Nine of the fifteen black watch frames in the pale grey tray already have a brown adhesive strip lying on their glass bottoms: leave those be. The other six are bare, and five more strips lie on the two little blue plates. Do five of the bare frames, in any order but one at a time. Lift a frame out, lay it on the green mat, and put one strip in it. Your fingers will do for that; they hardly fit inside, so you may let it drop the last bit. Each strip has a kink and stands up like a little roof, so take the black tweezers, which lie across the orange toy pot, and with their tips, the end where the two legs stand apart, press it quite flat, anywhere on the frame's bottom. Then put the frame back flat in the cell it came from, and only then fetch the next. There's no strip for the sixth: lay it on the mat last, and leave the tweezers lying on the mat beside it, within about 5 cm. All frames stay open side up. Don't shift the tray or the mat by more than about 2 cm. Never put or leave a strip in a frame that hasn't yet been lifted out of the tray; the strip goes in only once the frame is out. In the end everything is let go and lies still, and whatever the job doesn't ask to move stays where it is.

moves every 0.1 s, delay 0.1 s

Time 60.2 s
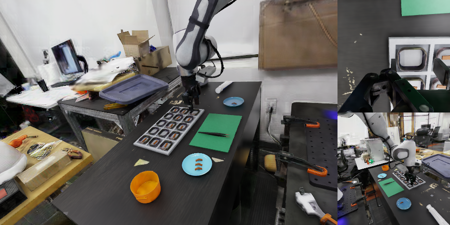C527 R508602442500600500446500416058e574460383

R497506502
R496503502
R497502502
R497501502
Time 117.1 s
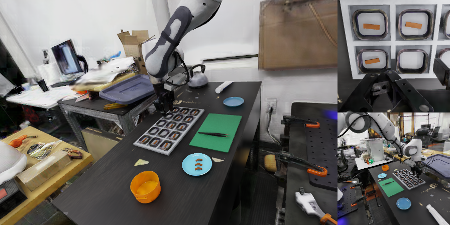C527 R474604445501600500446500416058e559479385

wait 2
R500501500499501500500
R499501501499502500500
R499503501
R499505502
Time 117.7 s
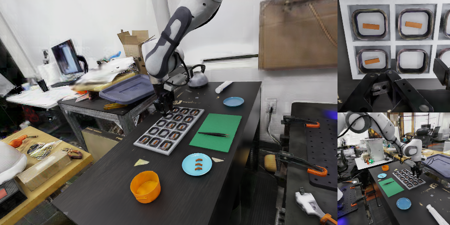C527 R474604445500600500445500416058e559480385

R499507502
R499508502
R498508502
R498507502
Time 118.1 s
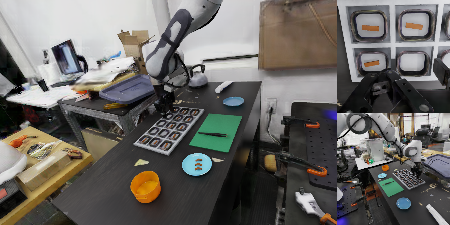C527 R474606445501600500445500417058e559481386

R498505502
R498503502
R498501502
R498500502
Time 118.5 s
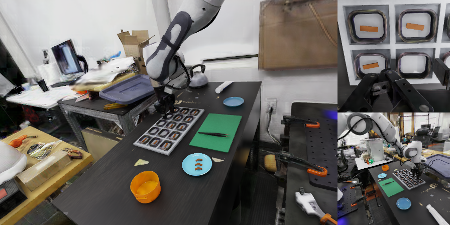C527 R474607445501600500445500417058e558482386

R499500501
hold
hold
hold
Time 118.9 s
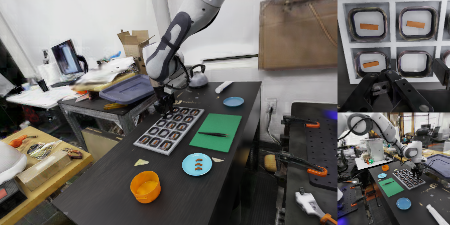C527 R474607445500600500444500417058e558482386

R500499500500501500460
R500499499500501500460
R502498498500500500460
R503498497500500500460
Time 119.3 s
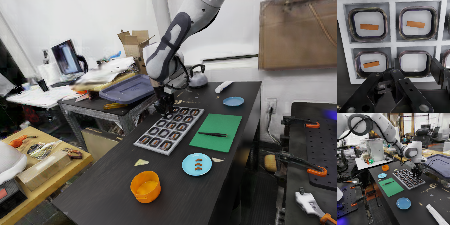C527 R474607446500600500444500417048e558482386

R503491496500500500460
R504484496500500500460
R513474491500493500490
R522464485500487500490
